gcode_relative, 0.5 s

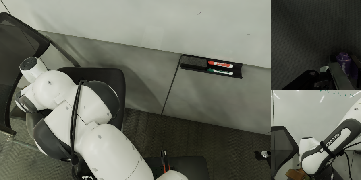R 484 466 -13, -1 -1 -100, 73 69 -2, 17. Camera 38 60 992, 46 0 -89, 1 -100 1

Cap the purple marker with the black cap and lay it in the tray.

G91 G1 X2.4 Y-60.5 Z80.5 A11.3 B6.2 C-7.9 S0.0
